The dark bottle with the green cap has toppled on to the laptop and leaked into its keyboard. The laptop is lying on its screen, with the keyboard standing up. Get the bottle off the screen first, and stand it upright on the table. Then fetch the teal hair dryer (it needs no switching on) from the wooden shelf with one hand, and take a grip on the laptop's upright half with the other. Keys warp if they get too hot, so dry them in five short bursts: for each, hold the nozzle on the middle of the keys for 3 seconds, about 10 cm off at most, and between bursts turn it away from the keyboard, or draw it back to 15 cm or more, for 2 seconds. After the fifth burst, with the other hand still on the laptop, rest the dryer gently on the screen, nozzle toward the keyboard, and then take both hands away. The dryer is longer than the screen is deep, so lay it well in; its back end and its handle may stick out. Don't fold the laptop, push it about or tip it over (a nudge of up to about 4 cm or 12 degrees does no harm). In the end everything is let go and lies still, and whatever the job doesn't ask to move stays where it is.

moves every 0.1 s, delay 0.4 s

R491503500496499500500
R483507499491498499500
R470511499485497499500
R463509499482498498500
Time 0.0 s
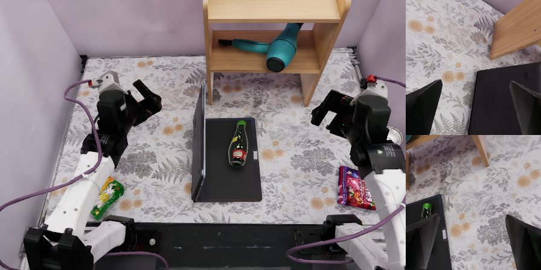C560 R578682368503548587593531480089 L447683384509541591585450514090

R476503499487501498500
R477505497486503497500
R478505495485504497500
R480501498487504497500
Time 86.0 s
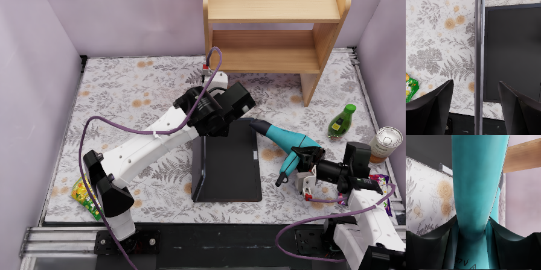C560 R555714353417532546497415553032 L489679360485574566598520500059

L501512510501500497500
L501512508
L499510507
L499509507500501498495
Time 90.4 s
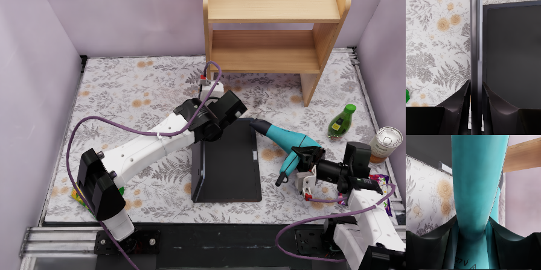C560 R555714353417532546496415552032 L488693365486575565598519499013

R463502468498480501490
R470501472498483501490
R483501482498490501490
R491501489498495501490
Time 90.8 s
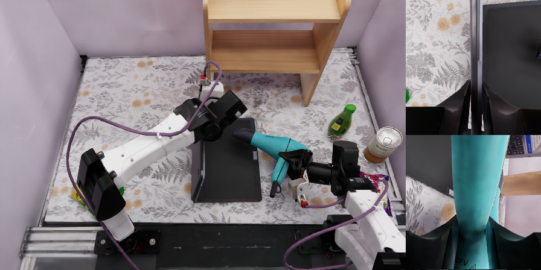C560 R542714346409532527484414549032 L488693365486575565598519499013

R496501493498497501490
R497501494
R497501494
R497501494
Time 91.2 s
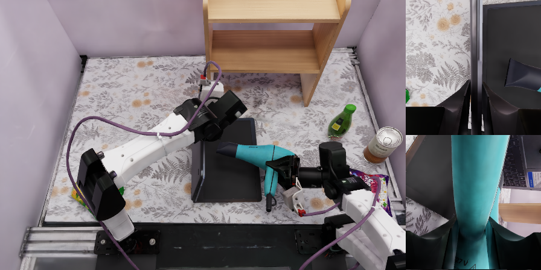C560 R535714340407532515478414547032 L488693365486575565598519499013

R497501494
R497501495
R497501495
R498501496
R499501497
R500501497
R500501498
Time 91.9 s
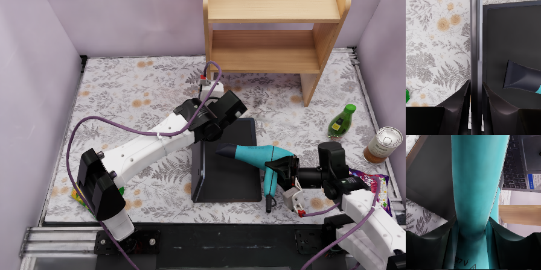C560 R535714339406532514477414546032 L488693365486575565598519499013

R500501498
R500501498
R500502499
R501502499
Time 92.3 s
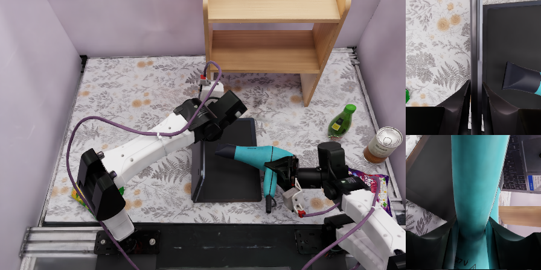C560 R535714339406532513477414546032 L488693365486575565598519499013

R501502499
hold
hold
hold
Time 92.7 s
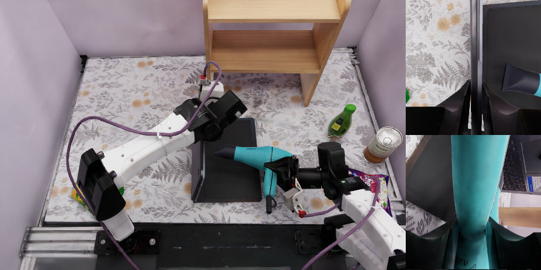C560 R534714339406532512477415547032 L488693365486575565598519499013

hold
hold
hold
hold
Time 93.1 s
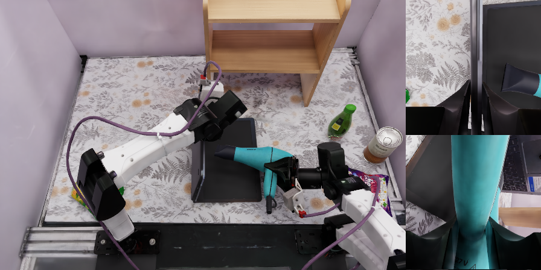C560 R534714338406532512477415547032 L487693365486575565598519499013

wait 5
R506501506500504500490
R513501512500508500490
R525501522500515500490
R536501530500521500490
R543501532500523500490
R546501531500524499490
R539501524501520499490
R532501518501516499490
R519501510500510499490
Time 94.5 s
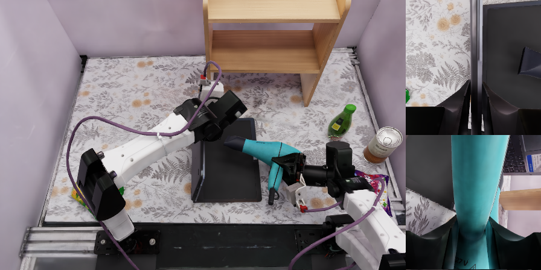C560 R542714345409532526485415550032 L487693365486575565598519499013

R511501506500506499490
R506501503500503499490
R504501503
R504501503
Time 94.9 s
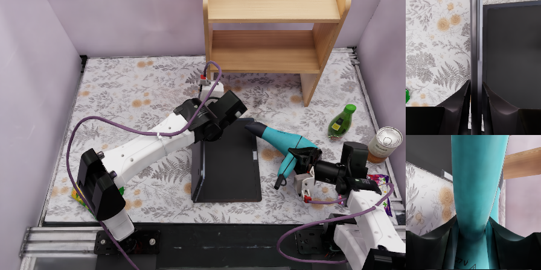C560 R554714352416531545496415552032 L487693365486575565598519499013

R504501503
R504501503
R504501503
R503501502
R502501502
R502501502
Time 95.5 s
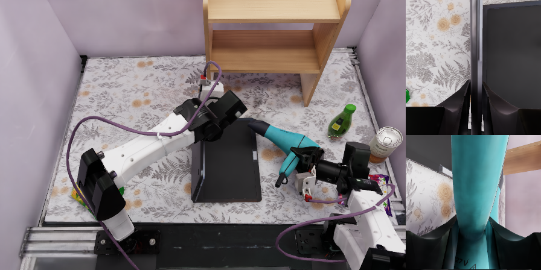C560 R555714352417531546497415553032 L487693365486575565598519499013

R502501502
R502501502
R501501501
hold
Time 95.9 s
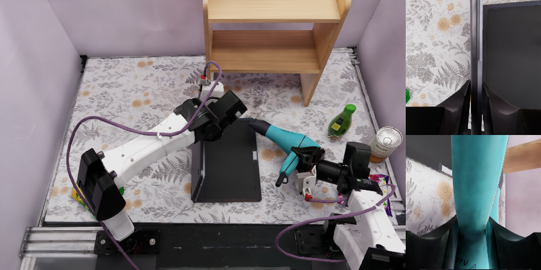C560 R555714352417531546497415553032 L487693365486575565598519499013

hold
hold
hold
hold
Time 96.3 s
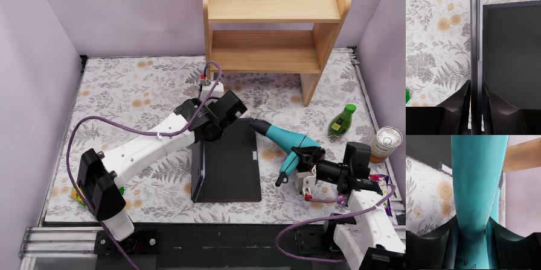C560 R555714353418532547497415553032 L487693365486575565598519499013

hold
hold
hold
hold
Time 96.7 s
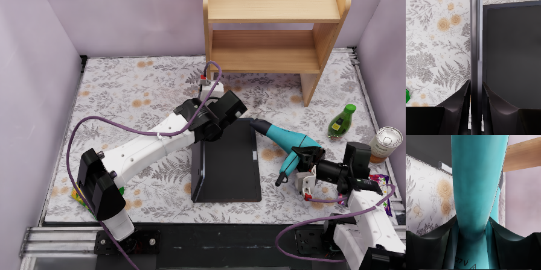C560 R555715353418532547497415553032 L487693365486575565598519499013

hold
R492499496501496500490
R484499492501492500490
R470499484501485500490
R459499477500480500490
R455499471500477500490
R456499468500476500490
R465499472501481501490
R473499476500484501490
R485498485500491501490
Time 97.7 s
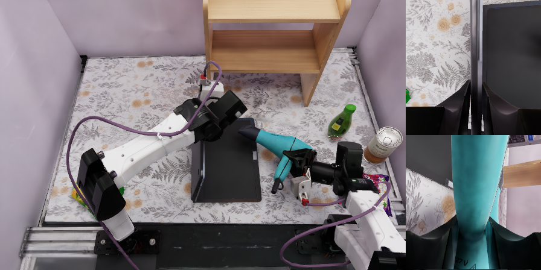C560 R545715347411532531487415551032 L487693365486575565598519499013

R492497493500495501490
R496497497
R497497498
R497497498
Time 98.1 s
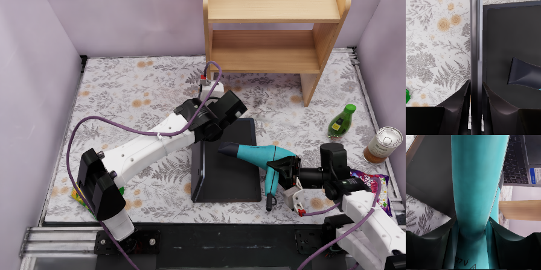C560 R535715339407532515478415548032 L487693365486575565598519499013

R497497498
R497497498
R497497498
R498497499
R499497499
R499497500
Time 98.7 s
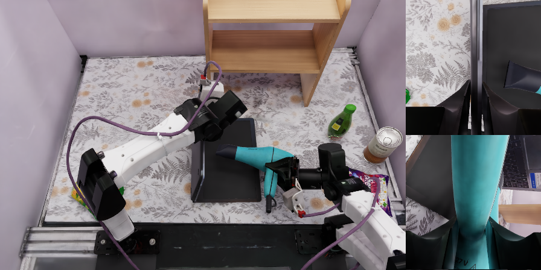C560 R535715339406532514478415548032 L487693365486575565598519499013

R499497500
R499497500
R499497500
R499497500
R499497500
R500497500
R500497501
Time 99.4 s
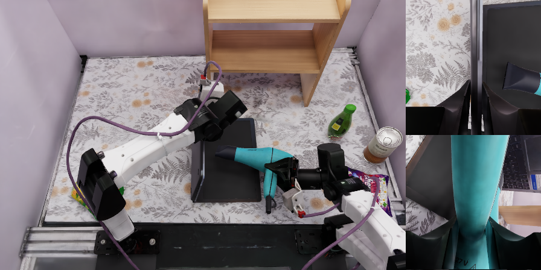C560 R535715339406532513478415548032 L487693365486575565598519499013

R500498501
R500498501
R500498501
R500498501
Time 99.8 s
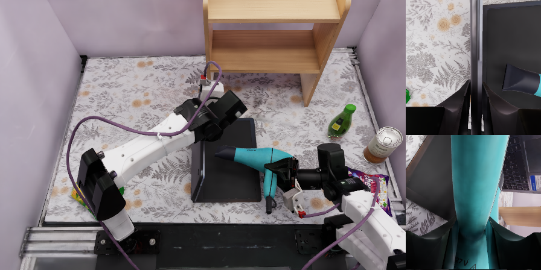C560 R534715338406532512478415548032 L487693365486575565598519499013

R500498501
hold
hold
hold
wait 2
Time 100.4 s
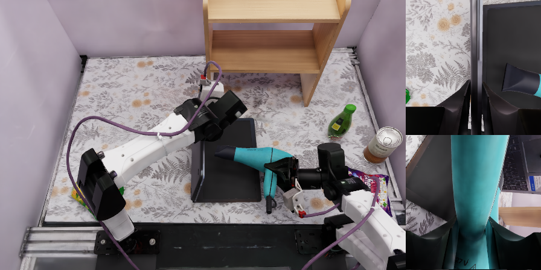C560 R534714339406531513478415548032 L487693365486575565598519499013

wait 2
R507501506500504499490
R513501513500508499490
R526501522500515499490
R537501530500520499490
R544502532500524499490
R546502530499524499490
R539504522499520499490
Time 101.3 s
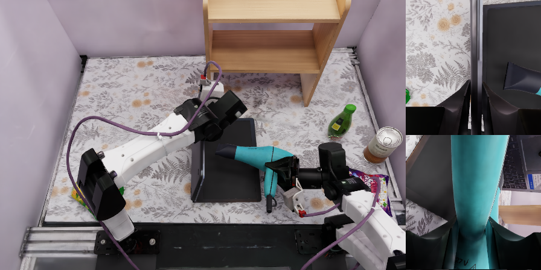C560 R536714340406531515479415548032 L487693365486575565598519499013

R534504517499516499490
R521504509498510499490
R512504505498506499490
R504505501498502499490
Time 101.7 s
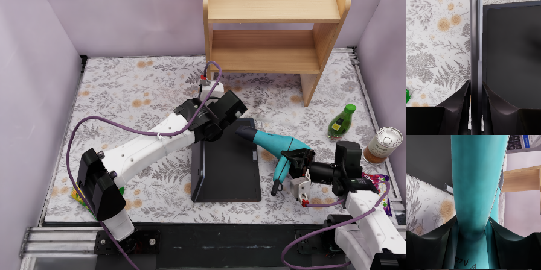C560 R549713350413531538491414551032 L487693365486575565598519499013

R503505500
R503505500
R503505500
R503505500
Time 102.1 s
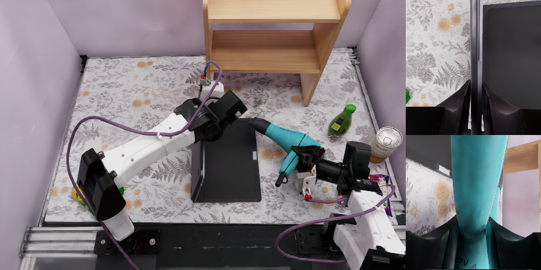C560 R555713353417531546497414551032 L487693365486575565598519499013

R503505500
R503503500
R502502501
hold
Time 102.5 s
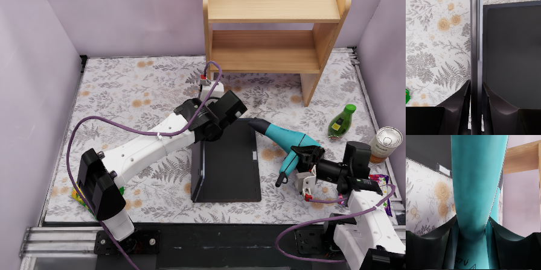C560 R555714353417531546496414551032 L487693365486575565598519499013

hold
hold
hold
hold
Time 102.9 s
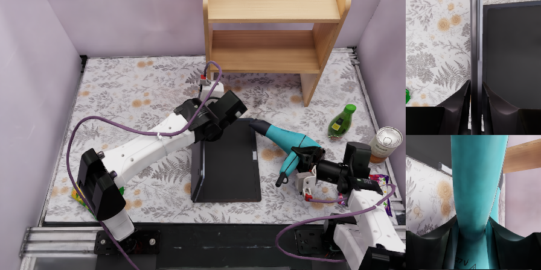C560 R555714353417532546497415553032 L487693365486575565598519499013

hold
hold
hold
hold
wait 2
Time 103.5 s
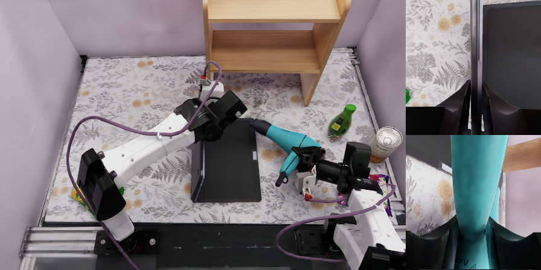C560 R555715353418532547496415553032 L487693365486575565598519499013

R492499496501496501490
R484499492501493501490
R470499484501486501490
R458500477500480501490
R454500470500477501490
R456501467500477501490
R465501470500481501490
R473500474500484501490
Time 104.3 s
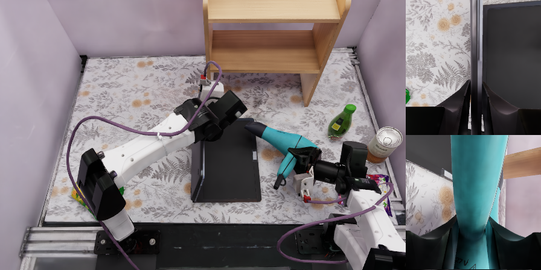C560 R549714350413532537491415552032 L487693365486575565598519499013

R485500484500491501490
R493500491500495501490
R497500495
R498500496
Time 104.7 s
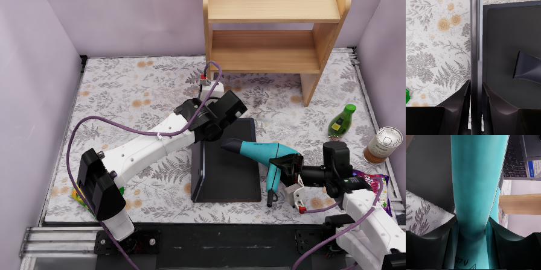C560 R537714342407532518480415549032 L487693365486574565598519499013

R498500496
R498500496
R498500496
R498500496
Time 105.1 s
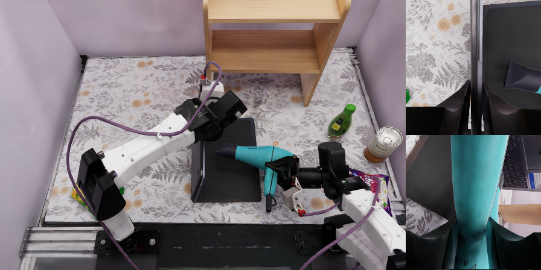C560 R535714339406532514478415548032 L487693365486574565598519499013

R498500496
R498500496
R498500497
R499500497
R499501498
R500501498
R500501498
R500502499
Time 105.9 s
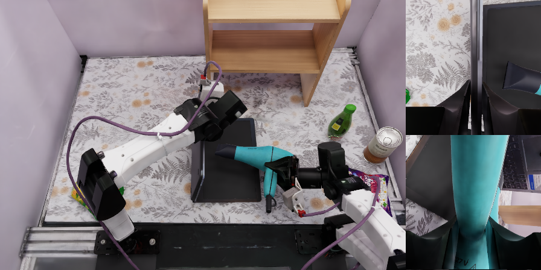C560 R535714339406532513477415547032 L487693365486574565598519499013

R500502499
R500502499
R501502500
R501502500
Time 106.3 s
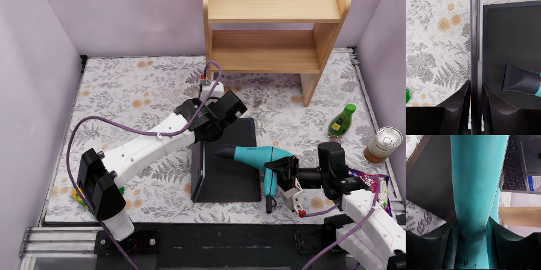C560 R534714339406532513478415547032 L487693365486574565598519499013

R500502500
R500502500
hold
hold
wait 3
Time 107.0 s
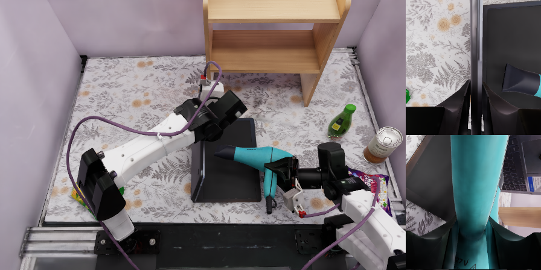C560 R534714339406532512478415547032 L487693365486574565598519499013

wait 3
R507500506500504500490
R513500512500508500490
R525500522500515500490
R536500529500520499490
R543500531500523499490
R546500530500524499490
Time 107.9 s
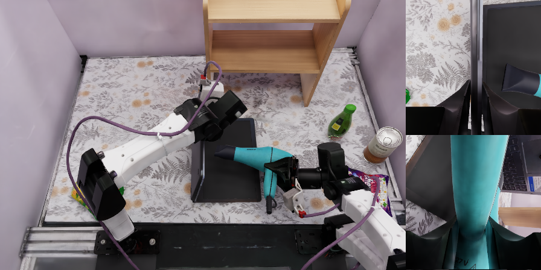C560 R535714339406531513478415547032 L487693365486574565598519499013

R539500522500520499490
R533501517500516499490
R519501509500510499490
R511501505500506499490
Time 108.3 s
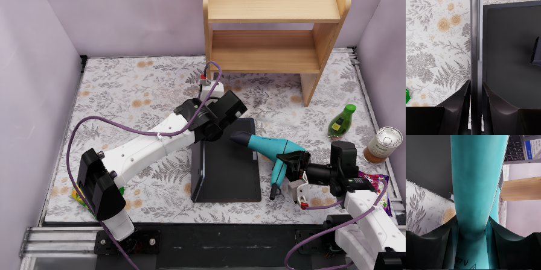C560 R545714348411531532488415551032 L487693365486574565598519499013

R504501502
R503501501
R504501501
R504501501
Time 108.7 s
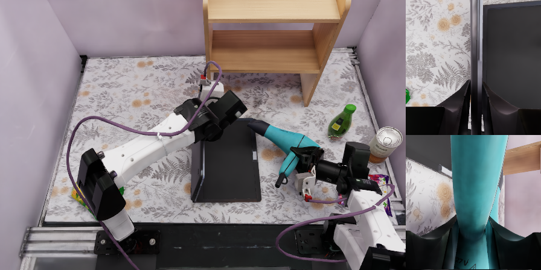C560 R554714352417531546496415552032 L487693365486574565598519499013

R504501502
R503502501
R503503501
R503503501
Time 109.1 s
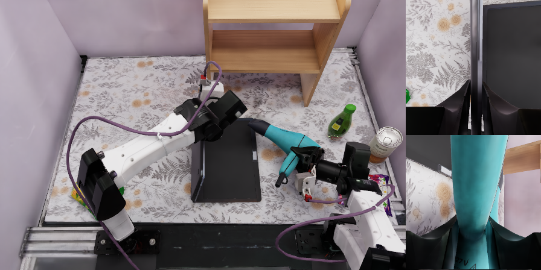C560 R554714352417531546497414551032 L487693365486574565598519499013

R503502501
R502501501
hold
hold
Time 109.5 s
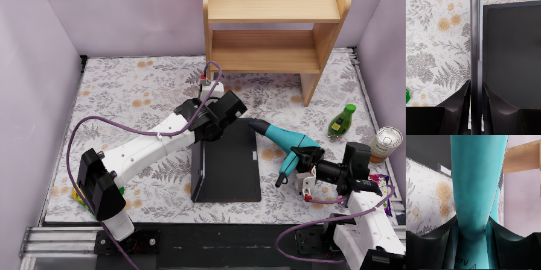C560 R555714352417531547497414552032 L487693365486574565598519499013

hold
hold
hold
hold
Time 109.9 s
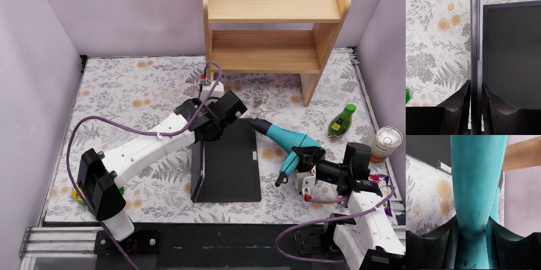C560 R555714353418532548497415552032 L487693365486574565598519499013

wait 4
R491500496499495500490
R483500493500492500490
R470499485500485500490
R459498478501479500490
R456498472501477500490
R456498469501476501490
R465498472501480501490
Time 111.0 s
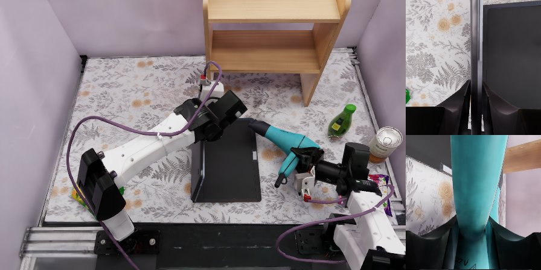C560 R552715351416532543494415552032 L487693365486574565598519499013

R472497476501483501490
R484497486501490501490
R491497492501494501490
R496497497501497501490
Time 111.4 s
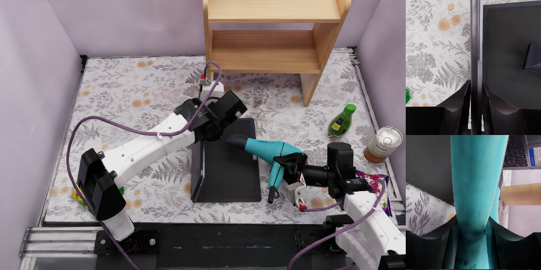C560 R539715342408533521481415550032 L487693365486574565598519499013

R497497498
R497497498
R497497498
R497497498
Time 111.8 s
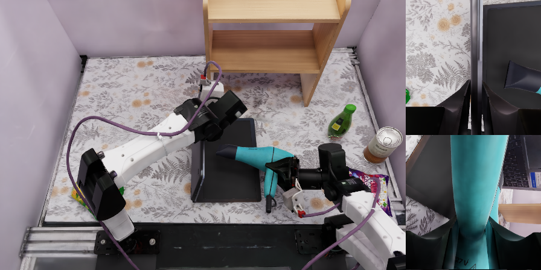C560 R535715339407533515478415548032 L487693365486574565598519499013

R497497498
R497497498
R498497499
R499497500
R499497500
R499498500
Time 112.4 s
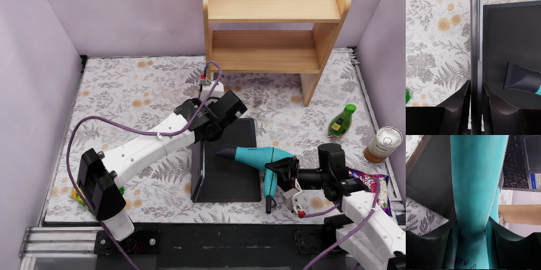C560 R535715339407533514477415548032 L487693365486574565598519499013

R499497500
R499497500
R499498501
R500498501
R500498501
R500498501
R500498501
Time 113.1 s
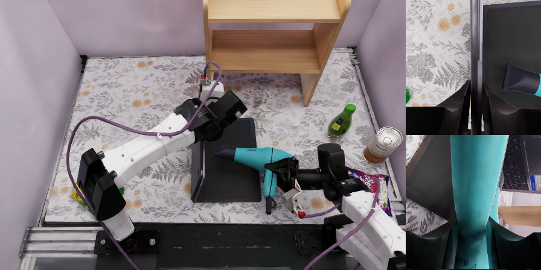C560 R535715338406532513477415548032 L487693365486574565598519499013

R500499501
R500498502
R500498502
R500498501
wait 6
R507500507500504500490
R513500513500508500490
R525501522500514500490
R536501530500520500490
